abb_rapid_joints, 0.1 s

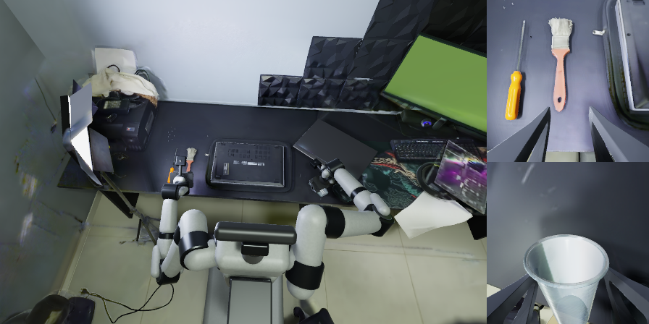R joints -35 60 -46 -95 45 60 -16, 424 -329 30, 13 6 -99, 49 -87 1, 71. L joints 27 30 28 -145 39 71 3, 406 314 97, 70 0 -72, 1 -100 0, 40. Camera -170 23 1191, 52 2 -85, 6 -100 1
T_ROB_R: MoveAbsJ [-34.6,59.8,-46.0,-95.0,45.0,60.0,-15.9], vmax, fine, tool0;
T_ROB_R: g_MoveTo 70.8;
T_ROB_L: MoveAbsJ [27.5,30.2,27.8,-145.2,38.8,70.7,2.7], vmax, fine, tool0;
T_ROB_L: g_MoveTo 40.0;

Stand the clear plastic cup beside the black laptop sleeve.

T_ROB_R: MoveAbsJ [-37.6,54.5,-47.2,-90.4,41.5,66.1,-19.3], vmax, fine, tool0;
T_ROB_R: g_MoveTo 71.8;
T_ROB_L: g_MoveTo 40.5;
